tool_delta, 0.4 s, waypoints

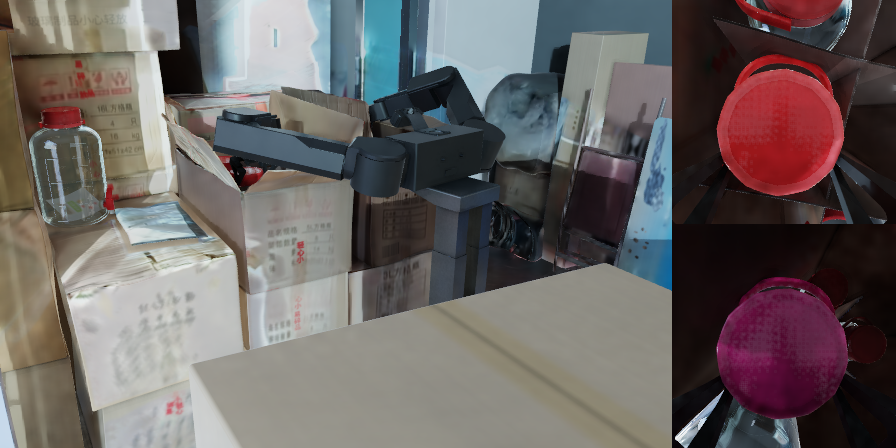R 46 511 2122, -39 92 9, 23 0 97, 98. L -264 500 1792, -24 93 28, 74 -1 67, 99. Camera 1343, 0 34 94, 100 0 0

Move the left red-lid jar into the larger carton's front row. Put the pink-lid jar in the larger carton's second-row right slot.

R500500500500500500460 L511500505500501500501
